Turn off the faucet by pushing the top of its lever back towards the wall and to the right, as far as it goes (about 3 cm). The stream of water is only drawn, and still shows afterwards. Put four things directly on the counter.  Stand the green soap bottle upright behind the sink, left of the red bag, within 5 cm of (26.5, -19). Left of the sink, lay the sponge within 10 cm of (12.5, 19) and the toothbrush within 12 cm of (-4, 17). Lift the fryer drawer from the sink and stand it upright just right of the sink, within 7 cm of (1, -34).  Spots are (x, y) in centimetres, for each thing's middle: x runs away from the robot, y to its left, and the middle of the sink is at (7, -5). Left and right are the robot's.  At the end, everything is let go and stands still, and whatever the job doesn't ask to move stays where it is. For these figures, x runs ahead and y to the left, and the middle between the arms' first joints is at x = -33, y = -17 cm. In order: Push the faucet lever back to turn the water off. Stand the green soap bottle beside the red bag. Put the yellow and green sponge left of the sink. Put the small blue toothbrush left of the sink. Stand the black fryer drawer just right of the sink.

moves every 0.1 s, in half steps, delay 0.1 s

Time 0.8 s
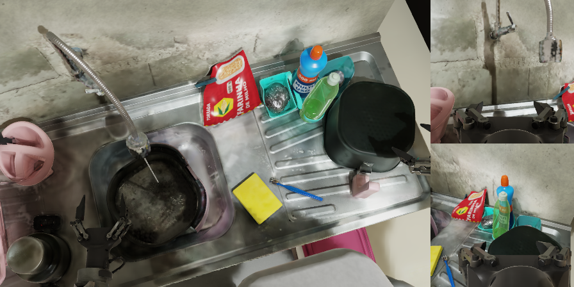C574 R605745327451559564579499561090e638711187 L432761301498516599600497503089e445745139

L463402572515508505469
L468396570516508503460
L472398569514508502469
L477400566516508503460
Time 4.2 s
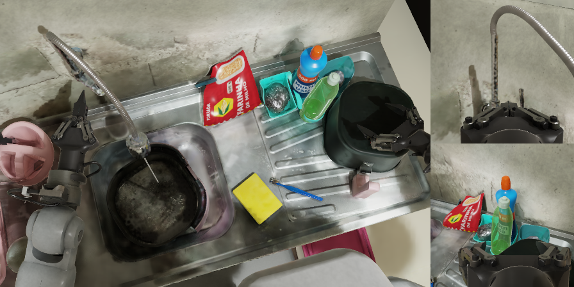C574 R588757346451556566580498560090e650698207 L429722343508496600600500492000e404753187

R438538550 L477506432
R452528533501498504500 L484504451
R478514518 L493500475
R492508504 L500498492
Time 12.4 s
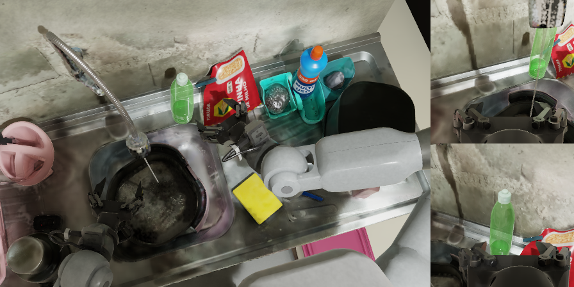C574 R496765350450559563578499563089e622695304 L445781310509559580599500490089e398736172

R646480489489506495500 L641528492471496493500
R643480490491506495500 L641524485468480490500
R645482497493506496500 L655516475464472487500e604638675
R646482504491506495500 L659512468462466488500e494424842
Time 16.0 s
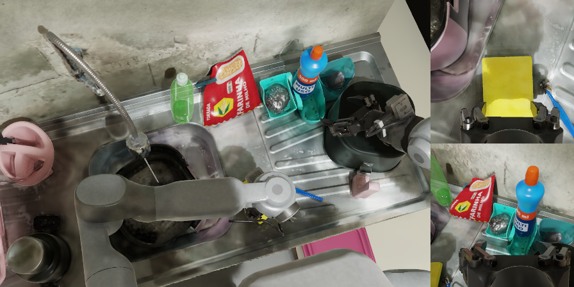C574 R570761349461577551579500561089e655686238 L531812298499599510578495562074e440729283

L494480498
L495458490
L500442487
L498442487
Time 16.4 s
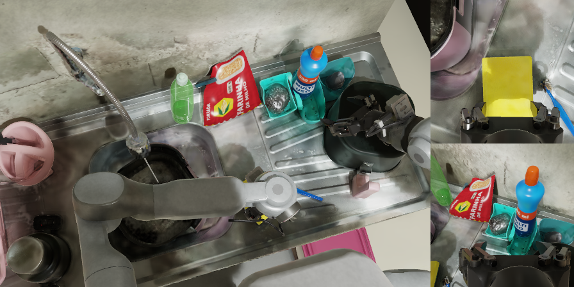C574 R570761349461577551579500561089e655686238 L530807297498600509578496562074e440727284

L498464493
L500488500
hold
hold
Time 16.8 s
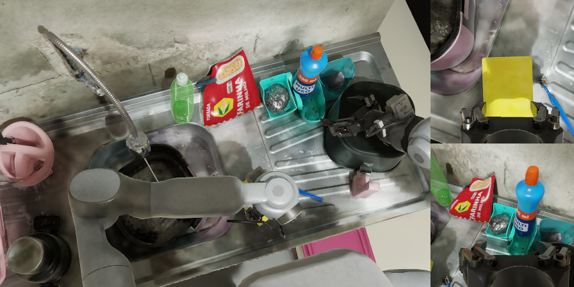C574 R570761349461577551579500561089e655686238 L530802296498599510579495562074e438724285

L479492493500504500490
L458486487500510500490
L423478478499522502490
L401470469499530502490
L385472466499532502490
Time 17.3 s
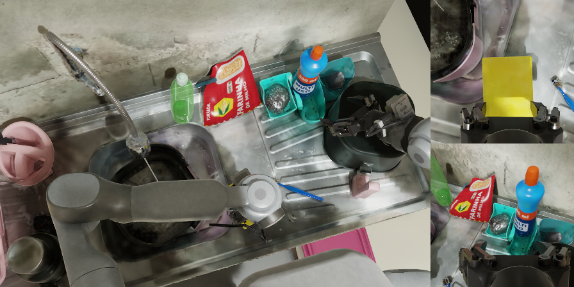C574 R570761349461577551579500561089e655686238 L518799292498600509585497553074e427720281

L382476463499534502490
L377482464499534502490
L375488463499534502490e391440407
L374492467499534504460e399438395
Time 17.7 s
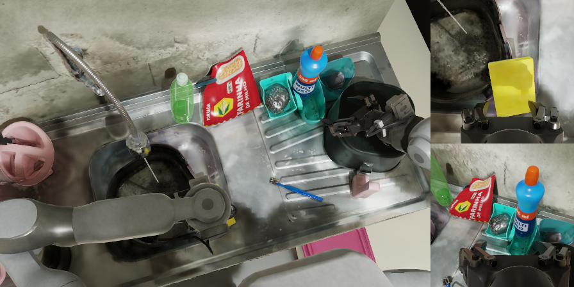C574 R570761349461577551579500561089e655686238 L493795286499600509595498530062e403712265

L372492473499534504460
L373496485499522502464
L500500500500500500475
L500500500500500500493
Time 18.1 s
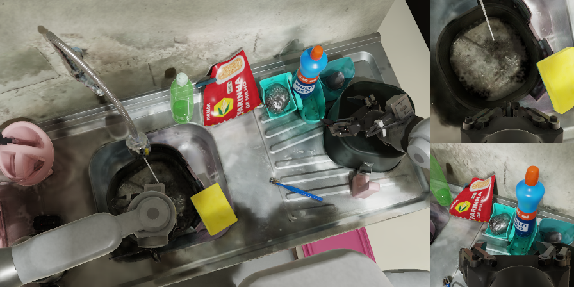C574 R570761349461577551579500561089e655686238 L470794282499600509599500513004e386703244

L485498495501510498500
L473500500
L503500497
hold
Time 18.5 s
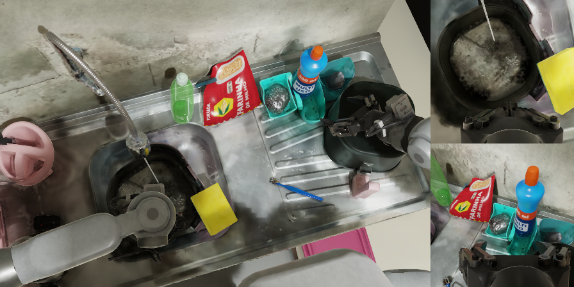C574 R570761349461577551579500561089e655686238 L469794282499600509599500511000e387703245

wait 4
L519494506503494505540
L540490513506488508540
L582486519511480512540
L603484526516470517540e624484660
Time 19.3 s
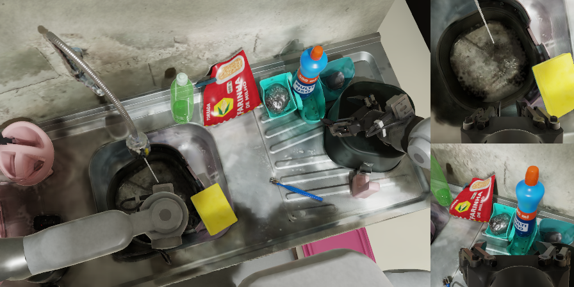C574 R570761349461577551579500561089e655686238 L477792284491599513597505523041e398701258

L615494528517470518540e666444672
L605504533519470521532
L577508528514478517519
L555508524508484513508
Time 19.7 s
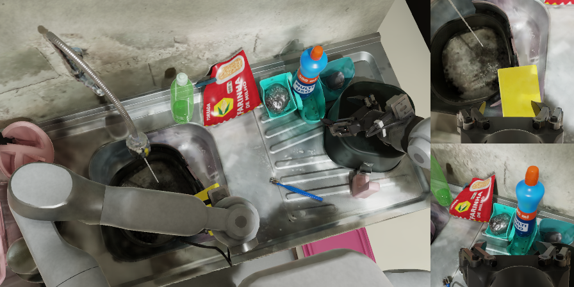C574 R570761349461577551579500561089e655686238 L497792288478595520590512542084e423696284

L523504513504490508500
L508500507
hold
hold
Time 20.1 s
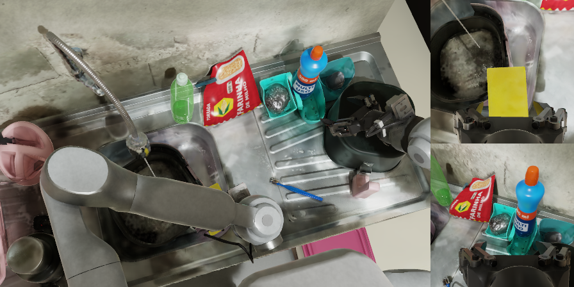C574 R570761349461577551579500561089e655686238 L502793291473594522587514547089e435693289

hold
L492522504
L487542508
L482548509e482554492
L484546512e478558489
L488544505
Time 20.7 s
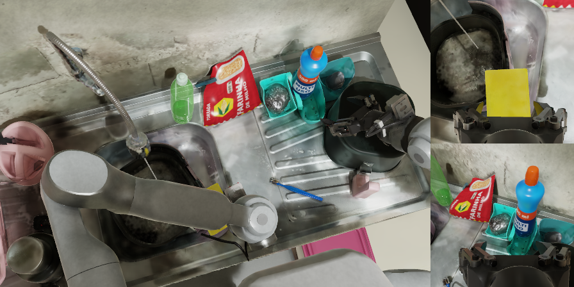C574 R570761349461577551579500561089e655686238 L499801293473594522587514547089e433699288

L489540507
L490524505499500502460
L495508503499500502460
L499500502500502500460e495510496
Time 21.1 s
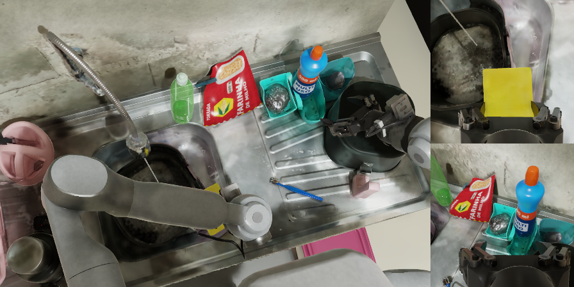C574 R570761349461577551579500561089e655686238 L498806294472594521587515547077e432703288

L500500500500502500460e495510496
L500500500500500500460
L500500500500500500460
L497472495
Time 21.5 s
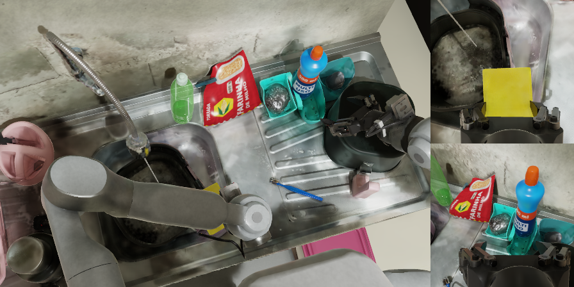C574 R570761349461577551579500561089e655686238 L498806294472594522587515547075e431704287

L496446492
L490434493505500491490
L482436492509500484490
L488462492505502489490
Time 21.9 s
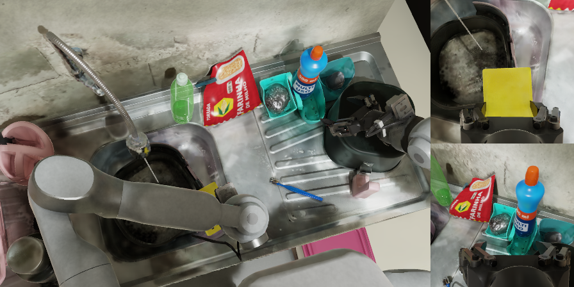C574 R570761349461577551579500561089e655686238 L495797292475594523587511548075e428698286

L501486496
L504498499
hold
hold
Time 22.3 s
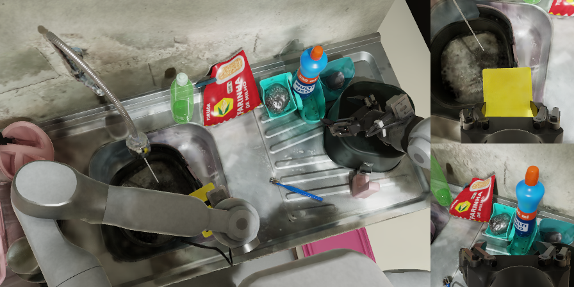C574 R570761349461577551579500561089e655686238 L494794291478595524588508547075e422696283

hold
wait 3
L481500494496508499490
L462498486493516496490
L426496475486528491490
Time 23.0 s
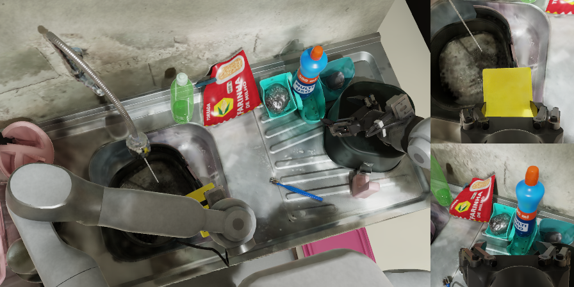C574 R570761349461577551579500561089e655686238 L493793291481595524590507543075e417695279

L404496466483540488490
L386496469481542486490
L384498474479544485490
L375500490488518492490
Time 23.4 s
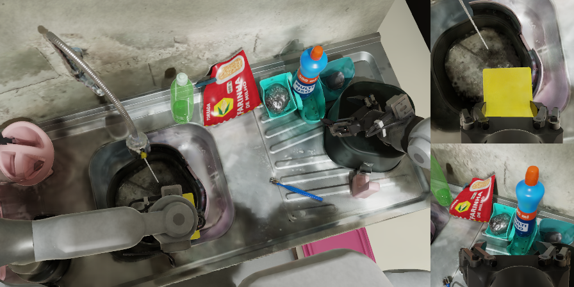C574 R570761349461577551579500561089e655686238 L474793285497599515599501511075e393690255

L371502504499492497490e437510352
L374504513501486498490e454520364
L376506520501486496490
L375510532501486496490
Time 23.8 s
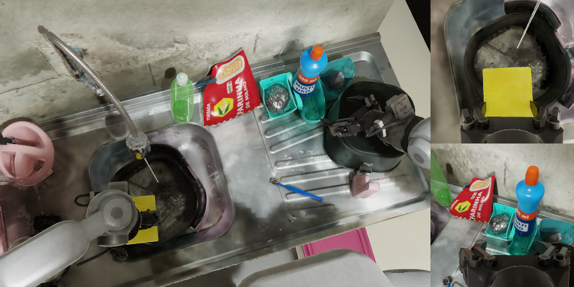C574 R570761349461577551579500561089e655686238 L448793285501599512599498510075e380690226

L374514534501484496490
L376526541501484498490
L379534546501484498490
L381540551500486500490
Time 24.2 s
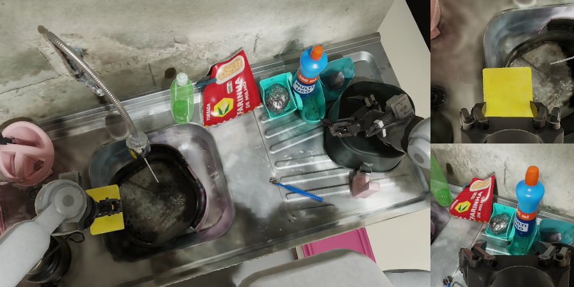C574 R570761349461577551579500561089e655686238 L425797293504599513598494519075e378689214

L381544553497488501490e513446559
L409550536497490501490e512468556
L428552522499492504490
L465546506
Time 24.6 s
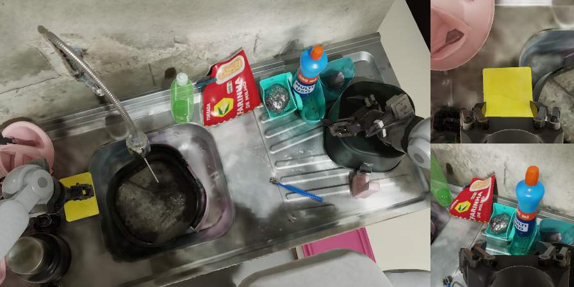C574 R570761349461577551579500561089e655686238 L406806302504599513596493526075e380681223

L485538502
L495520503500500500515e509486526
L496508501500500500516e507482519
L496502499499500502513
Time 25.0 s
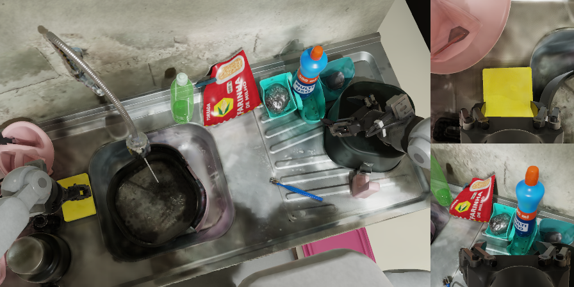C574 R570761349461577551579500561089e655686238 L403812302504599513596493526081e381681228

hold
hold
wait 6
L499480496
L500458492
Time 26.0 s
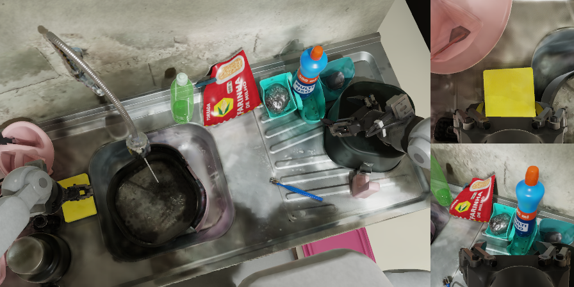C574 R570761349461577551579500561089e655686238 L403811302503599513596494526089e381679227

L521434486504506499500
L540420479509514499500e498458441
L587442475519532500500e499470443
L617470474527546502500
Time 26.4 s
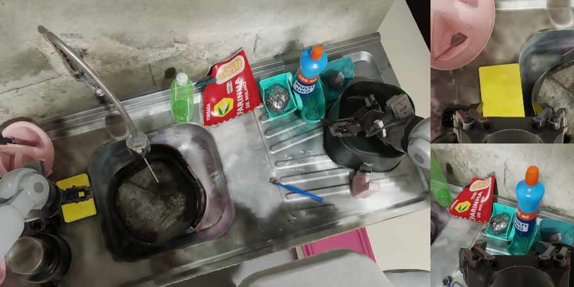C574 R570761349461577551579500561089e655686238 L408798300503598518598494518089e381675219

L642486461524552497500
L640482466526550498500
L641484473525550500500e503492505
L642488475525550500500e506484533
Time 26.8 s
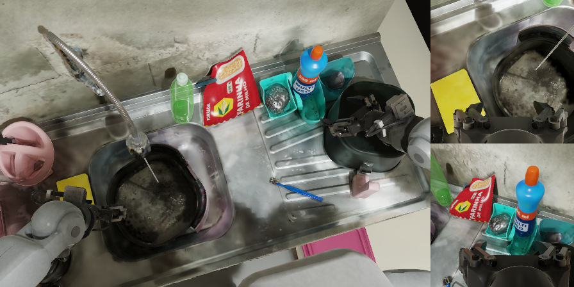C574 R570761349461577551579500561089e655686238 L437794295512592537597497476089e380675214

L638492480520550498500
L640496481510550495500
L635496496506548495500
L633498504504546495500
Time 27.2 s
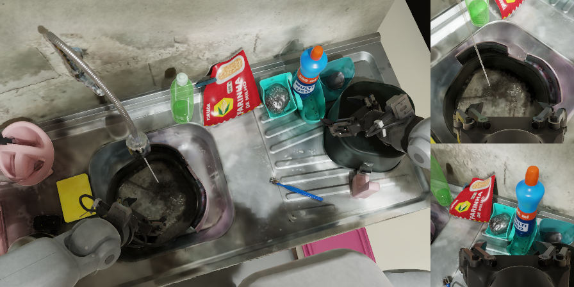C574 R570761349461577551579500561089e655686238 L462792293526588541585499447089e383672226

L631500510506546495500
L629502515506546495500e546518609
L629504517504546493500e549528603
L628506521504546493500
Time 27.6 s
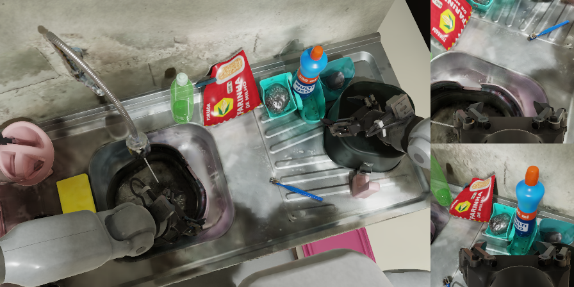C574 R570761349461577551579500561089e655686238 L489793295542585532562499421089e393673250

L626510525506544495494
L625512529505544497494
L623518530503542497480e583538589
L623520536501540496483e586548579
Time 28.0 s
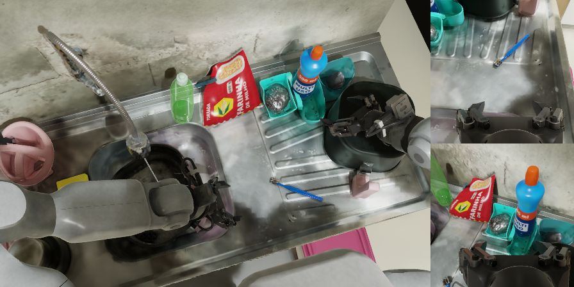C574 R570761349461577551579500561089e655686238 L516795298553583517532500405081e410676272

L621524536501538498474
L621526542503538499482
L606528537503536499478e586564548
L590528534503530499486e565576533
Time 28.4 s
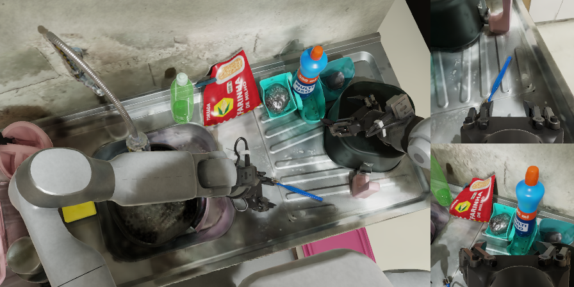C574 R570761349461577551579500561089e655686238 L543801303557582499497500400049e431686287

L566534523499512497492
L550538514
L532540506e516564503
L525538501e507568498
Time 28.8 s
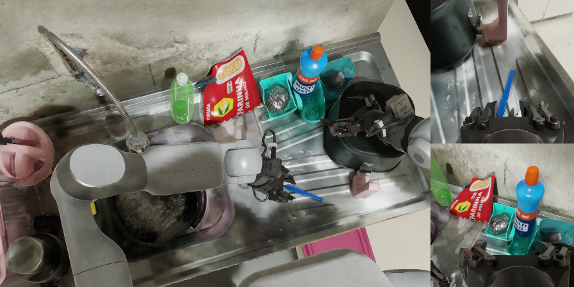C574 R570761349461577551579500561089e655686238 L554807306557582495491500400041e440697291

L516522501
L509514505
L510510503
L508510500e497534495
